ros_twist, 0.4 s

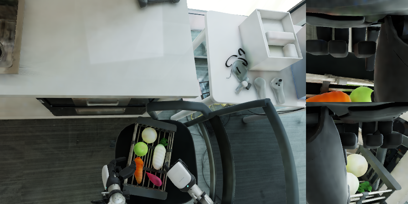R 184 -216 -155, 46 -21 -86, -69 -69 -20, 38, tips -7 -81 197, -9 -138 205, 2 -82 117, 27 -85 124, 49 -87 125. L 273 -26 -160, 46 -79 -39, -52 -60 61, 37, tips -30 -76 205, -31 -126 209, -24 -74 121, -47 -79 116, -69 -87 112. Camera 343 112 845, 15 -31 -94, -30 -92 26

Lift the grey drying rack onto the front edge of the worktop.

right_twist: {linear: {x: 0.004, y: 0.002, z: 0.003}, angular: {x: 0.00, y: -0.01, z: 0.00}}
right_gripper: {position: 0.035}
right_thumb: {thumb_x: 0.000, thumb_y: 0.000, thumb_z: 0.000}
right_index: {index_x: 0.000, index_y: 0.000, index_z: 0.000}
right_middle: {middle_x: 0.000, middle_y: 0.000, middle_z: 0.000}
right_ring: {ring_x: 0.000, ring_y: 0.000, ring_z: 0.000}
right_little: {little_x: 0.000, little_y: 0.000, little_z: 0.000}
left_twist: {linear: {x: 0.001, y: 0.003, z: 0.002}, angular: {x: 0.01, y: 0.00, z: 0.00}}
left_gripper: {position: 0.035}
left_thumb: {thumb_x: 0.000, thumb_y: 0.000, thumb_z: 0.000}
left_index: {index_x: 0.000, index_y: 0.000, index_z: 0.000}
left_middle: {middle_x: 0.000, middle_y: 0.000, middle_z: 0.000}
left_ring: {ring_x: 0.000, ring_y: 0.000, ring_z: 0.000}
left_little: {little_x: 0.000, little_y: 0.000, little_z: 0.000}
